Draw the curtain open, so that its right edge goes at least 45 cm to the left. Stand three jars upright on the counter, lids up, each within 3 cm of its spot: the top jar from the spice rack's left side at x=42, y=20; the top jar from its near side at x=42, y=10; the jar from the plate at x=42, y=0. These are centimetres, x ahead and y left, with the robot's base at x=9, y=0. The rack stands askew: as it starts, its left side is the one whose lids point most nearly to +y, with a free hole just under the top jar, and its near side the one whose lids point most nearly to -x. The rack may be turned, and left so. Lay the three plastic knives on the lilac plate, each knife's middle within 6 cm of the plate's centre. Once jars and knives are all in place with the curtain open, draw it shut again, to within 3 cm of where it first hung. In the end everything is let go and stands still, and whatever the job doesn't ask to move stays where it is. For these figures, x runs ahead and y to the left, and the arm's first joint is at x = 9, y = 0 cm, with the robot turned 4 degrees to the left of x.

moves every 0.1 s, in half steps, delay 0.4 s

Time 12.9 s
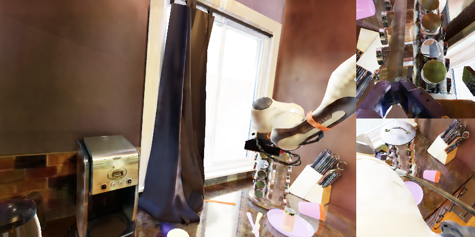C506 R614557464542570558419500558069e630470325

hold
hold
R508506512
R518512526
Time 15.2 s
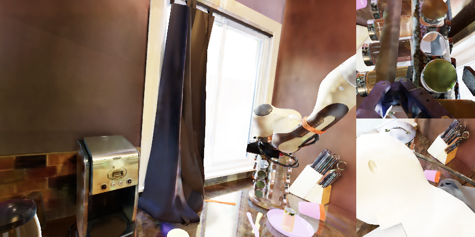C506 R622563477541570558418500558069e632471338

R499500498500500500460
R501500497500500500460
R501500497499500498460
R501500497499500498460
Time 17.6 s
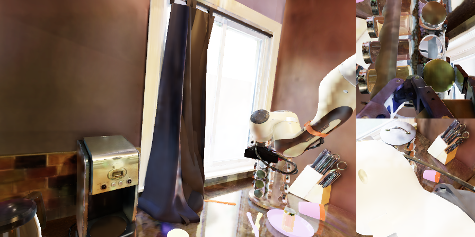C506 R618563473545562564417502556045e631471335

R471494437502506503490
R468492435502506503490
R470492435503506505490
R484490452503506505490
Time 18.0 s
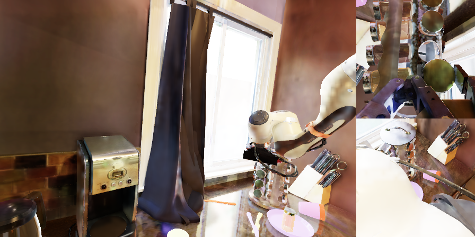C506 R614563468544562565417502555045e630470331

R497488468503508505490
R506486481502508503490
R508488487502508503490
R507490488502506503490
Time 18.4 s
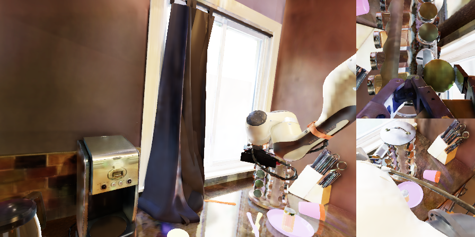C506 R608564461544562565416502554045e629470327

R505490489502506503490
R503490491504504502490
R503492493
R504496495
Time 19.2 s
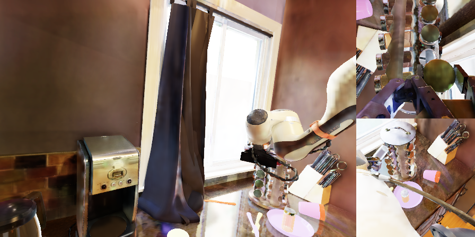C506 R609562458545562565418500557045e629470323

R497502502
R497502502
R497502502
R497502502
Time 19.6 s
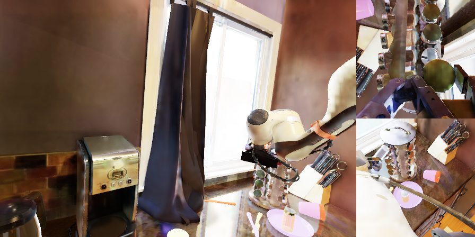C506 R610562458545561565418500557045e629470322

R498502504
R498502504
R485502486
R474500469
R462508427486496505490
R456512387476494507490
R462522349456486511490
R472526328442478515490
R471532323433474519490
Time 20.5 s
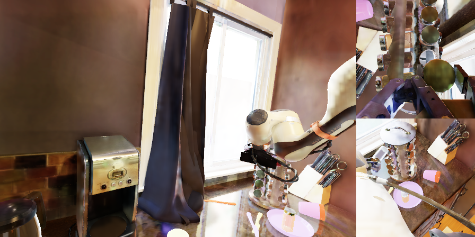C506 R606564455544563564418499557045e630470319

R462536327430470521490
R441542337427470521490
R423548345424468523490
R407552353422468524490
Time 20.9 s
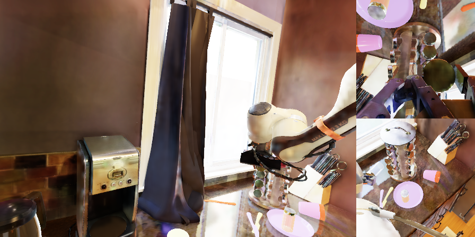C506 R599569433533582546414506551045e634471310

R397552360422468524490
R386550369420470525490
R378550375419470524490
R374554380418470522490
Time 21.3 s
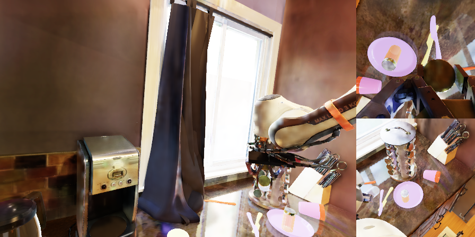C506 R588577409517597516407510536045e641471307

R372556384418470522490
R383570400424472520490
R395582414432476517490
R427600446450482512490
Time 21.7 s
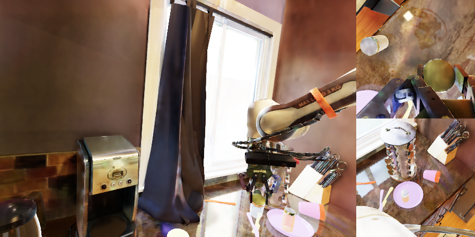C506 R572584387503598480402507519045e639470317

R451612468466488507490
R472604488479492502490
R481592501489496502490
R485570506494498502490
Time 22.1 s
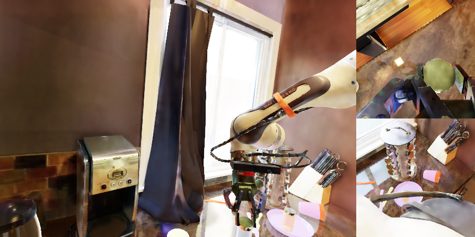C506 R556595371498586449400501506045e628471332

R487552506
R487534506
R489526505
R491516504
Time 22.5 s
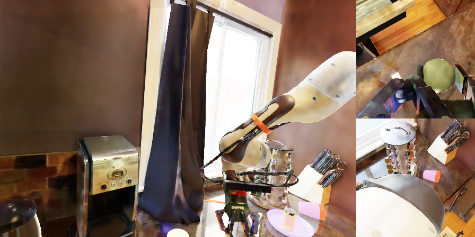C506 R554610369499581442400501504045e618474343

R491512504
R491508504
R491508504
R492508503
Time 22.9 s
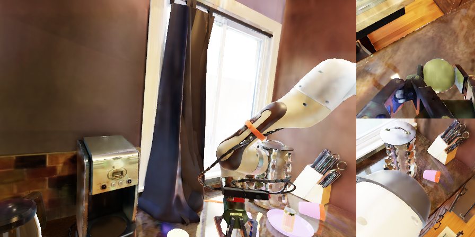C506 R554613369499581441400501504045e616476347

R491508501
R494508502
R497506502
R499504503
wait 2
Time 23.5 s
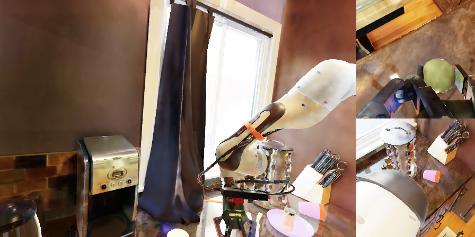C506 R553614369498581441400500503045e615476347

hold
hold
R502500499500498500524
R502500499500498500524
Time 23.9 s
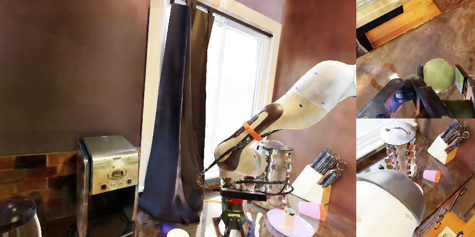C506 R553614370498581441400500503045e614477348

R502500499500500500524
R502500499500500500517
R502500499500500500508
hold
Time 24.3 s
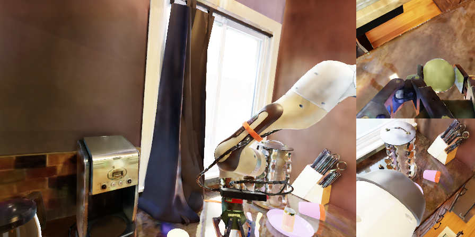C506 R553615370498581441400500503052e614477348

hold
hold
hold
hold
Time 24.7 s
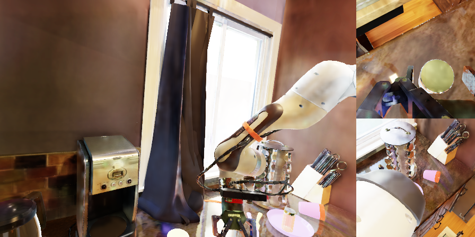C506 R553615370498581441400500503069e615476347

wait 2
R502480499
R502460499
R507428503503498501500
R513398505
R543394524512494504500
R573402542521490505500
R616422563533486509500
R648436575540480512500
R669446581546476514500
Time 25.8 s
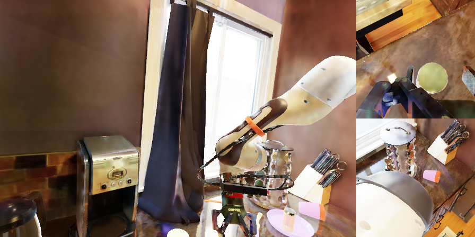C506 R552606371497581442400497501069e619474343

R672450586551476518500
R671452587552474520500
R667452585552474520500
R665454586554474519500
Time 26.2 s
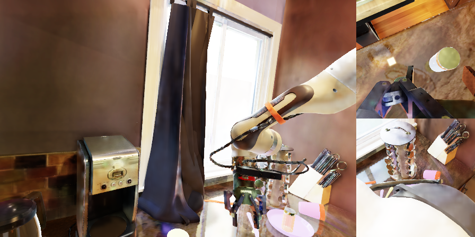C506 R568596383496589455401492492069e631471332

R662454585554474519500
R661454586554472519500
R658454586554472519500
R656452590554472519500
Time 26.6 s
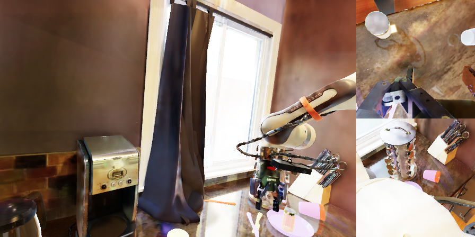C506 R592590399489597477404484478069e644470318

R654452591553472517500
R648448595555472516500
R645446599553472514500
R638436609553472514500
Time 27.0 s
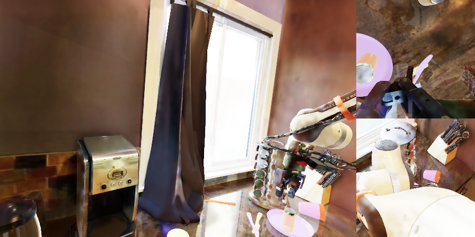C506 R616584413479598500410480461069e652473306

R627428619553472517500e573518522
R606414634552472520500e581520544
R591406644550472519500
R571404643546474517500
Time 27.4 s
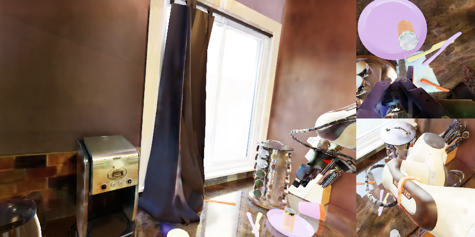C506 R639578428468592522418485445069e660476303

R562404640543476514500
R545422612534482511500
R534438586526486506500
R521458551515490504500
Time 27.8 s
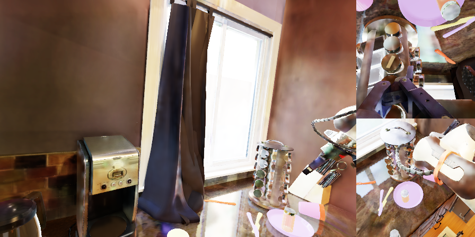C506 R654567446454579539427491432069e671479308

R511470526508492502500
R506478513506494501500
R505480507503496501500
R505482507
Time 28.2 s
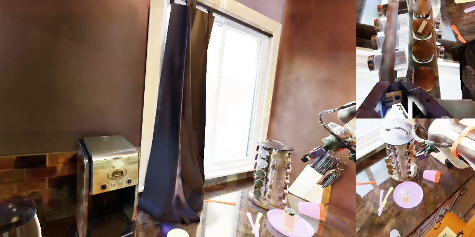C506 R660559460447571547432498427069e678481315

R505482507
R505484507
R503490505
R501496502
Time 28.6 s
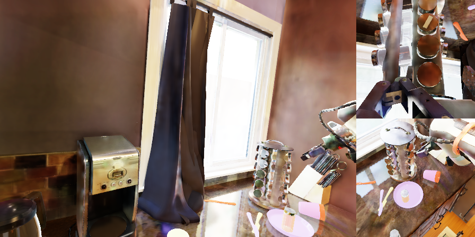C506 R660558461447570547433499426069e679481317

hold
hold
hold
R490510510500498500500
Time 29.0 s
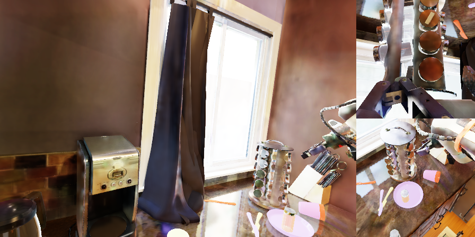C506 R661556462446570547434500425069e679482317

R480518521500496500500
R468528534500494500500
R458534545
R464530544
R472524541501502494500
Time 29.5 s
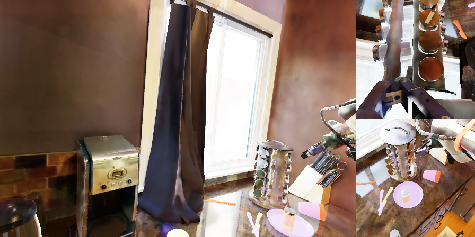C506 R659557462445569546435499424069e679482319

R487516531503504493500
R498512526503506493500
R507508517504506495500
R509506513504506495500
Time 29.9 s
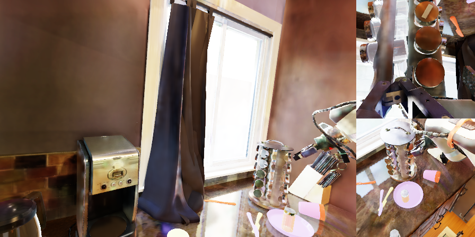C506 R652561467442569543438497422069e680482325

R510502510502504496500
R510502510502504496500
R508502509502504496500
R508502509502504496500
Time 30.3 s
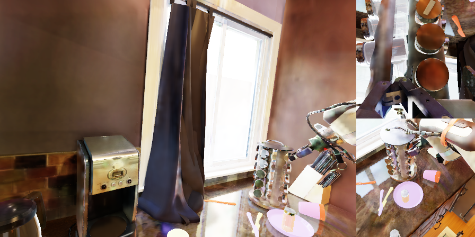C506 R650563469442569544438498422069e680482328

R506502508
R503502505
R501504502
hold
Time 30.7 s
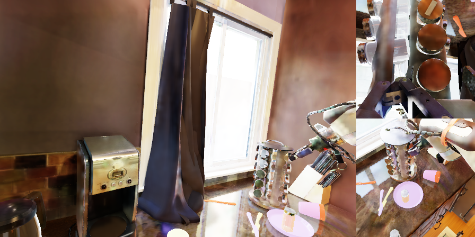C506 R651563469443569545437498422069e680482328

hold
hold
hold
hold
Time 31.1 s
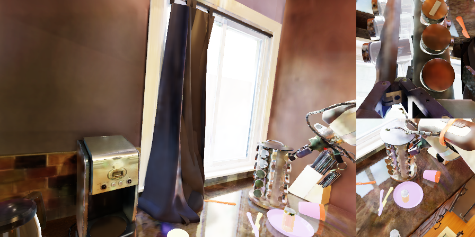C506 R652563470445570546436500423069e679482328

R499500498500500500460
R499500498500500500460
R499500498501500502460
R499500498501500502460
R499498498501500502460
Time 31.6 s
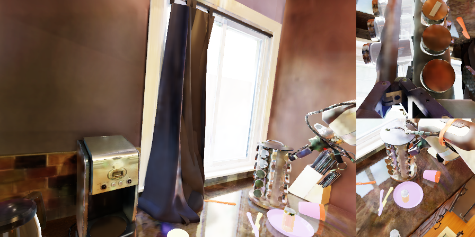C506 R652563470445570545436500423066e679482328

R499498498500500500460
R499498498500500500460
R499498498500500500460
hold
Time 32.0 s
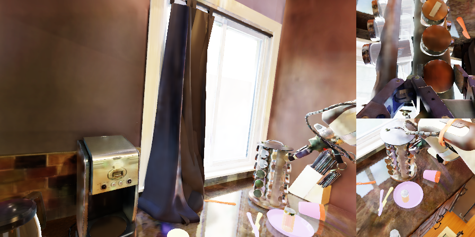C506 R652563470445570546436500423045e679482328

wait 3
R501498497503500505490
R505498497507500510490
R507498495511500512490
R509498492513498515490
R515498487510498515490
R522498483509498513490
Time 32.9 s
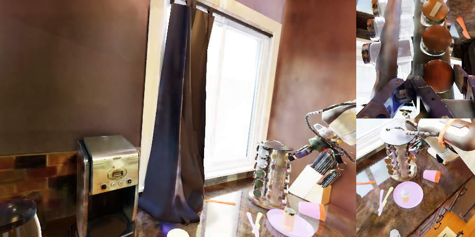C506 R651563470445569546436500423045e680482328

R526496477507498510490
R527496476505498507490
R529496475
R527494472
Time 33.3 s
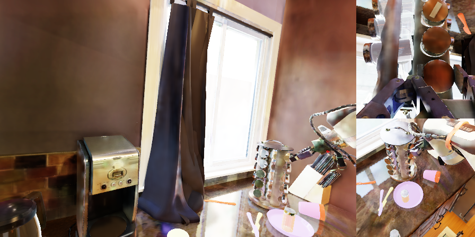C506 R654563468441564549436500423045e683484325

R527494469
R525494466
R532492461
R540492456
